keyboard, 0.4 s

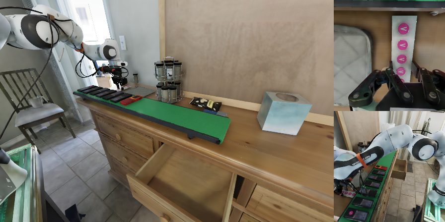R -385 318 1010, 0 100 -1, -84 0 54, 44. Camera 335, -2 47 88, 100 4 0

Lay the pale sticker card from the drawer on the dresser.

> x40
